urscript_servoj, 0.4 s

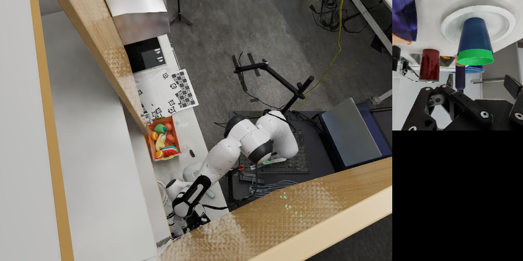R joints 18 32 17 -111 63 120 -133, 390 495 137, -48 72 -50, -84 -55 0, 87. Camera 425 383 1474, 0 -33 -94, -100 -1 0
servoj([0.3139, 0.5537, 0.3031, -1.9378, 1.1018, 2.0916, -2.3205])
rq_move(2)

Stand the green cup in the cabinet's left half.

servoj([0.3682, 0.6312, 0.3185, -1.9174, 1.1478, 2.1659, -2.3642])
rq_move(0)
